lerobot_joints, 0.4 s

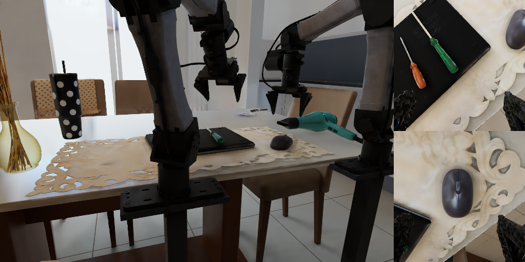R joints 15 93 72 -71 -3 70, 264 -186 121, -5 5 -100, -82 -57 1, 93. L joints -40 71 61 -50 0 -1, 235 72 185, 37 -32 -87, -65 -76 1, 93. Camera -423 351 268, 92 -28 -26, -29 -96 0
{"right_j1.pos": 15.5, "right_j2.pos": 93.1, "right_j3.pos": 72.4, "right_j4.pos": -71.0, "right_j5.pos": -3.3, "right_j6.pos": 70.1, "right_grip.pos": 98, "left_j1.pos": -40.5, "left_j2.pos": 71.1, "left_j3.pos": 61.1, "left_j4.pos": -50.0, "left_j5.pos": 0.0, "left_j6.pos": -0.7, "left_grip.pos": 99}

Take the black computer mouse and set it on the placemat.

{"done": true}
